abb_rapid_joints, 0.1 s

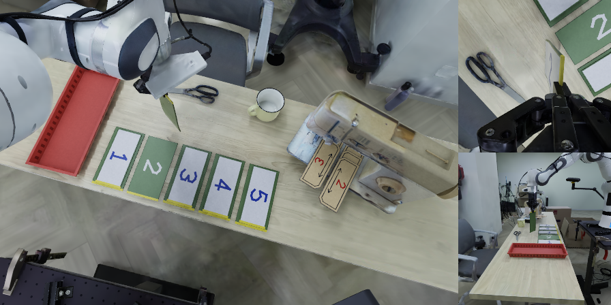R joints 7 30 -11 -98 7 128 -59, 668 -31 241, -1 -1 -100, -79 61 0, 4. Camera 302 -248 910, 34 1 -94, 21 -98 6
MoveAbsJ [6.9,29.9,-10.9,-98.1,6.8,127.5,-59.0], vmax, fine, tool0;
g_MoveTo 3.6;

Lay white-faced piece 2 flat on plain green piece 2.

MoveAbsJ [6.3,28.0,-9.5,-100.8,5.4,128.9,-67.1], vmax, fine, tool0;
g_MoveTo 0.0;
